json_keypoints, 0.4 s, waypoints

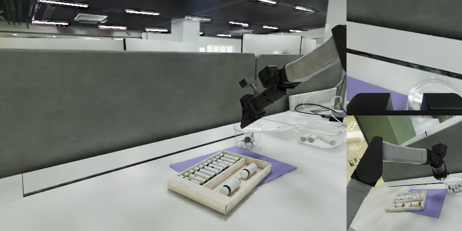R 595 -176 99, 77 21 -60, 25 -97 -1, 9. Camera 56 535 330, 80 -56 -21, -57 -82 -3
{"arm": {"points": [503.1, -200.7, 171.0, 591.8, -161.7, 98.7, 599.2, -190.0, 98.4]}}

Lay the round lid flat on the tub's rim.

{"arm": {"points": [492.4, -177.6, 238.3, 576.9, -119.6, 166.9, 594.4, -186.6, 166.9]}}
